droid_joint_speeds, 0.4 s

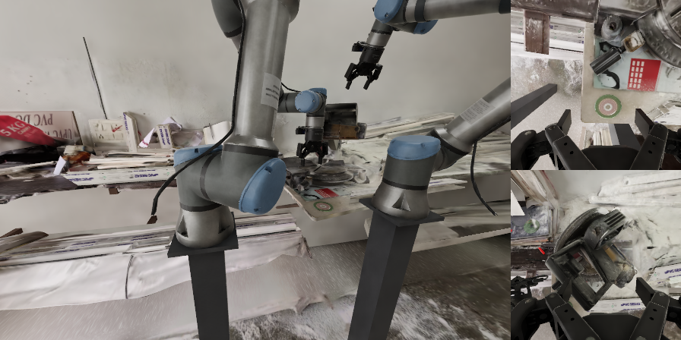R joints -72 -53 -113 -77 82 15, 368 -373 418, 46 -1 -89, -1 -100 0, 87. L joints -132 -105 -112 -54 90 -52, 293 -142 86, 0 0 -100, 15 -99 0, 87. Camera -453 258 312, 94 -18 -29, -19 -98 -1

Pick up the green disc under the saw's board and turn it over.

[0.00, 0.00, 0.00, 0.00, 0.00, 0.00, 0.00, -0.31, -0.31, -0.20, 0.50, 0.00, -0.23, 0.00]
